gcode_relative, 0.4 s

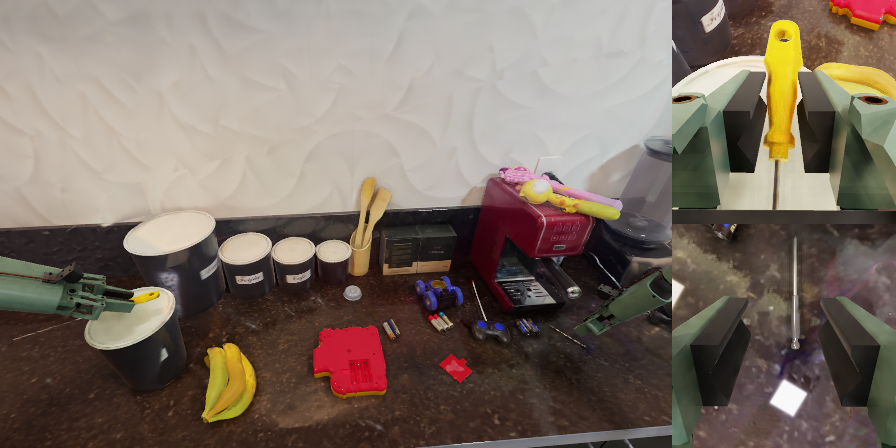R 612 -599 73, 30 21 -93, 56 -83 -1, 35. L 556 414 237, 39 -66 -64, -87 -49 -1, 16. Base. Camera 98 -2 690, 85 0 -53, -1 -100 -1

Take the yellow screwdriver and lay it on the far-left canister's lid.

T1 G91 G1 X6.5 Y-3.8 Z0.2 A-0.1 B0.4 C-0.8 S36.1
T2 G91 G1 X-2.7 Y6.2 Z-2.4 A0.0 B0.5 C0.4 S0.0
M100 (base) 0.0 0.0 0.2
